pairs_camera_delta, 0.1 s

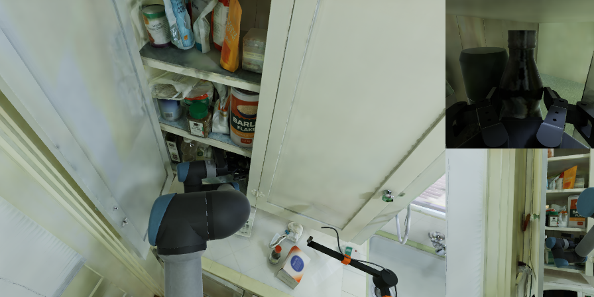R 115 62 1017, 96 -11 25, 25 72 -65, 59. Camera 1332, 0 -66 -75

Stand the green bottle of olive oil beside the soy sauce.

position x=-2 y=+1 z=-1 rotation rx=+0.1 ry=-0.7 rz=-0.2 grip=-40
